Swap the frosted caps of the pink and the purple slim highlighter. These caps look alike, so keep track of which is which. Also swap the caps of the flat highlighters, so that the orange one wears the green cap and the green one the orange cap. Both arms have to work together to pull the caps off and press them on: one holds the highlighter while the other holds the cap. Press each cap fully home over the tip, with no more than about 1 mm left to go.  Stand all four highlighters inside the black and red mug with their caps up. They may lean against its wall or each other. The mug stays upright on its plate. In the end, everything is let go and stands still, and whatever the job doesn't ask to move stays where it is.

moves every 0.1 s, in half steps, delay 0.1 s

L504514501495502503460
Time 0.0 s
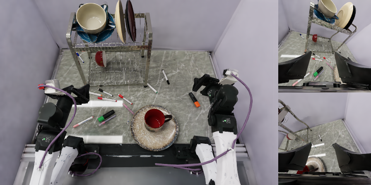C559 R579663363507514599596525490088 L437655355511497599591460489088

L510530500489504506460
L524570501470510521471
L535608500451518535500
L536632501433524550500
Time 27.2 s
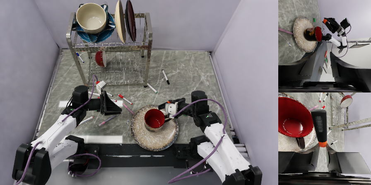C559 R538699352417540538495426567025 L486685336598517513518402491054

R362394466598416539490 L554450482468522467500
R356388463600418541490 L528466491484510479500
R351392461598426543490 L505476497494502487500
R350392463593434546490 L500490498498500491500
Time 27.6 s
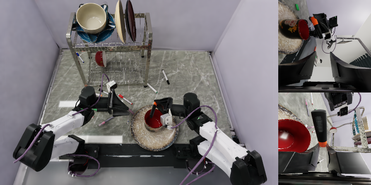C559 R517693348402519511486407533025 L493678334600505502505400503054

R381402473574456540490
R412408481556474535490 L500510500
R452400493545490531490 L500514500
R475404503536498527490 L502512502
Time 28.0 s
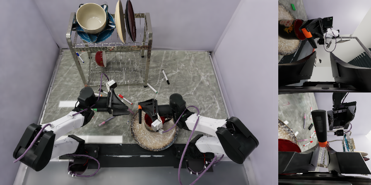C559 R501691344401509493490401512025 L492677333600503501502400504054

R486424510525502519490 L502506502
R490440508517502516490
R491444506516500513490
R489446504516500513490
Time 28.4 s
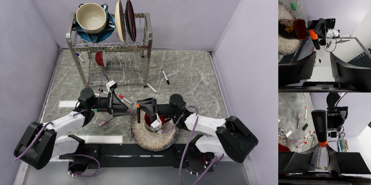C559 R501688345400506494494400507025 L492678333600502501502400504054

R491452504512500510490
R494468501509500508490
R500486500
R500496500
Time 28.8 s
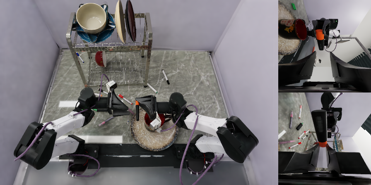C559 R499682346400501494499400501025 L492678333600502501502400504054

hold
hold
hold
hold
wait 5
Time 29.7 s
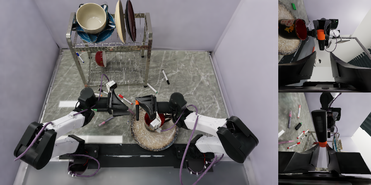C559 R499681346400501494499400500025 L492678334600503501503400505054

hold
hold
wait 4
L517506497
L534514492
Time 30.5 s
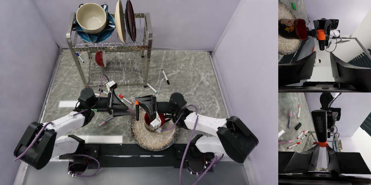C559 R499681346400501494499400500025 L493678333600503501503400505054

L560512495
L575506502
L561494512509494498500
L541478520513492494500
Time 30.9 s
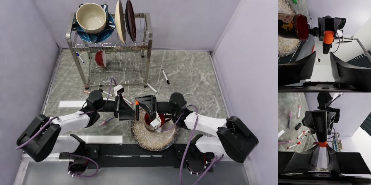C559 R499681346400501494499400501025 L502684330600507497507401511054

L520468524516490491500
L514472523512490492500
L507478516509494494500
L506476511509496494500
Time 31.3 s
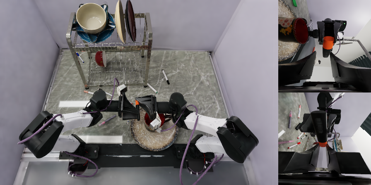C559 R499681346400501494499400501025 L504683332600507501507401509054

L504476509510498492500
L505476507510500492500
L503476507509500494460
L503482505507500495460
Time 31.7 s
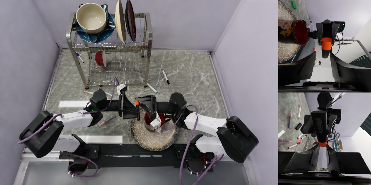C559 R499681346400501494499400501025 L505682333600505502505400506044

L500490502503500496460
L498500498500500500475
L498498498500500500475
L498498500500500500475
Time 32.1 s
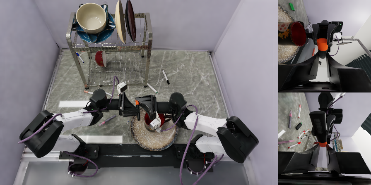C559 R499682346400501495499400501025 L505680333600504501504400504026

R504498511500504500490 L497500485500506500490
R508498524500512500490 L495500471500514500490
R511498537500518500490 L493502460500520500490
R515496550500524500490 L494502448500524500490
R513496547500522500490 L494502448500524500490
R516496556500528500490 L492502437498530500490
R518496565500532500490 L491504429498534500490
R521496571500534500490 L490504423498536500490
R521496571500534500490 L490504425498536500490
R522494575500536500490 L489504419498538500490
R523494582500540500490 L488504414498540500490
R519494571502534500490 L485504430498534500490
R513492551502524500490 L484506454498522502490
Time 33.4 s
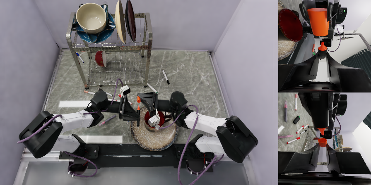C559 R502682353400502508498400501025 L505680324599503487503400503026

R510492543502518500490 L487510463495518503490
R508488534502514502490 L490512470495512503490
R507486528504510503490 L490512476495510503490
R506488523504508503490 L492512480495508503490
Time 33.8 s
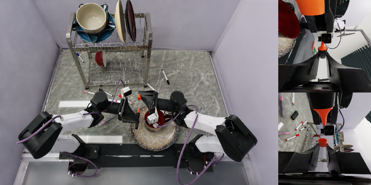C559 R503683356401502513498400502025 L504679321598502482503400502026

R504486521504508503490 L491512482495506503490
R505484519504508503490 L491512484495506503490
R505484519504506503490 L492510486495504503490
R505486517504506503490 L496504491
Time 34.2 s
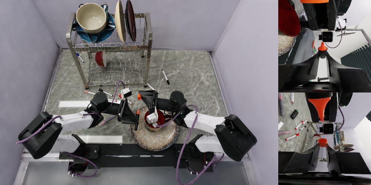C559 R503682357401502514498400502025 L504681320598503480504400503026

R504490511 L499502496
R501496504
L500504500
L500504500
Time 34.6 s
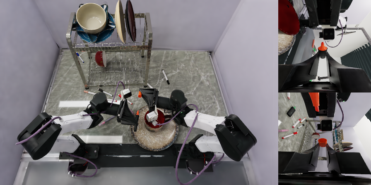C559 R503681358401501516499400501025 L503680319598503479503400503026

L500504500
hold
hold
hold
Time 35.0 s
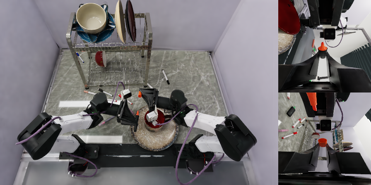C559 R503681358401501516499400501025 L503681319598503479504400504026

hold
hold
R515500497
R532502494498500498490
R571520503478514488490
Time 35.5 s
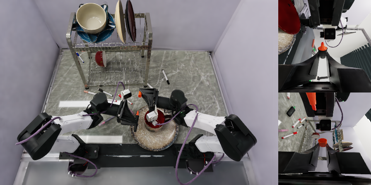C559 R504680359402500518500400500025 L503681319598503479504400504026

R602548507458526476490
R612590519432538461490
R607630528412544449490
R593654536397550442490
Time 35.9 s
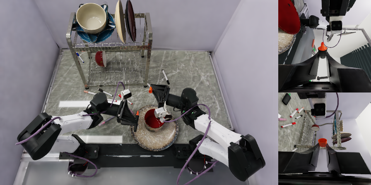C559 R520677363407510534494401512025 L503681319598503479504400504026

R591658538393556439490
R594658530394558437490
R599652523396560436490
R606642518401562432490
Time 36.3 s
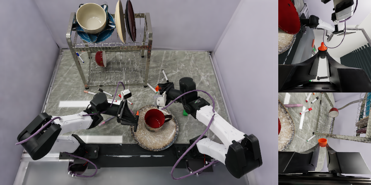C559 R531693373426551544479421557025 L503681319598503479504400504026

R612626513405562431490
R616622510408558430490
R621622507408558430490
R622632499410552428490
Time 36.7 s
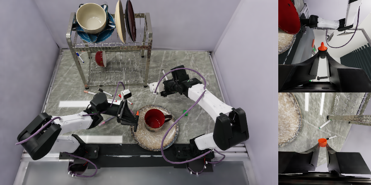C559 R543707383459585534482456588025 L503681319598503479504400504026

R620638492412548428490
R598632476427536443490
R578618466443526457490
R553584455462514473490
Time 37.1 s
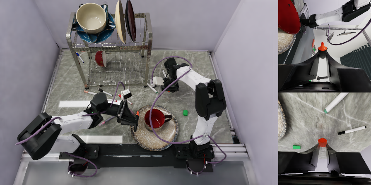C559 R556728387490599508494491599025 L503681319598503479504400504026

R532556461476506485490
R518534469485502493490
R513528472489502496490
R512526468487500495490
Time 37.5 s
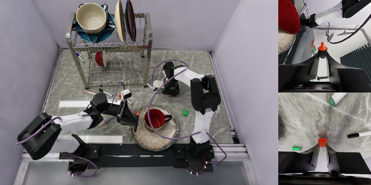C559 R558733387495600504496495600025 L503681319598503479504400504026

R513526464484500497490
R514524460482500497490
R514524458482500497490
R514524458482500497490
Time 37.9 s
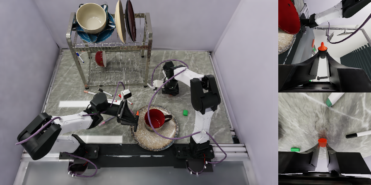C559 R558733387495600505496495600025 L503681319598503479504400504026

R514524458482500497490
R514522460484500497490
R510516467486500497490
R504506478492500499490
R502500488
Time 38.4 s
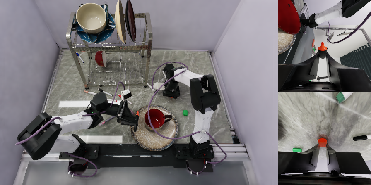C559 R560736384496600500497500600025 L503681319598503479504400504026

R499498494
R499498494
R499498494
R499498494
R499498494
R499498494
R499498494
R499498494
R499500494
R499500496
R500500498498500500520
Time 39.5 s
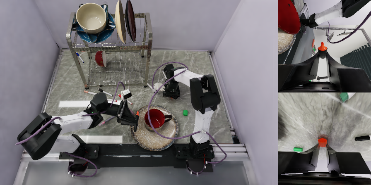C559 R560736383497600499497501600025 L503681319598503479504400504026

R500500498500500500520
R500500500500500500518
R498500512
R497500516
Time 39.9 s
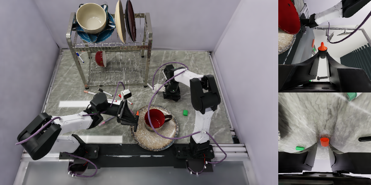C559 R560736381497600496497504600043 L503681319598503479504400504026

R497500516
R495500513
R497486514
R498470512
R506446499504518501500
R512422490504538501500
R520418479506566499500
R525422474508588500500
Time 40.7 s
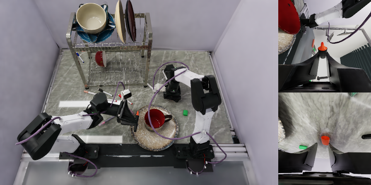C559 R561731378497600495508505600043 L503681319598503479504400504026

R528444469506604499500
R529464463502610498500
R528480459498614498500
R527488452498616498500
